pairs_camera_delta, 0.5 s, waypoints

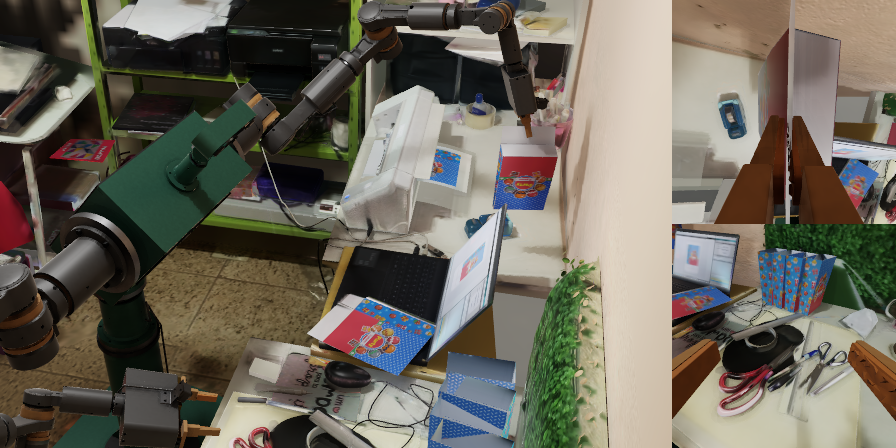R -212 323 1420, 94 17 30, 18 53 -83, 72. L 443 -214 1926, 28 90 34, -4 37 -93, 1. Base. Camera 1283, 0 -82 -58

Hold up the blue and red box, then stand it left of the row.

R: position x=+0 y=+0 z=+0 | L: position x=-137 y=-92 z=-70 rotation rx=-22.7 ry=-6.2 rz=-5.0 grip=-1 | base forward=+0 left=+0 turn_left=+0.0
